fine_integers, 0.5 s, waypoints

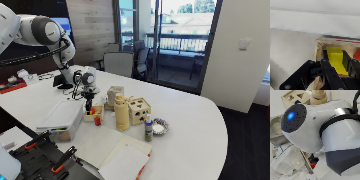R 541 183 61, -30 -2 -95, 75 61 -25, 31. Camera 16 -546 658, 77 46 -45, 50 -86 -2
54132,18290,6072,-12616,-25753,2152,3094

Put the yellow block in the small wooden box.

54613,18676,4279,-12691,-25720,1884,3
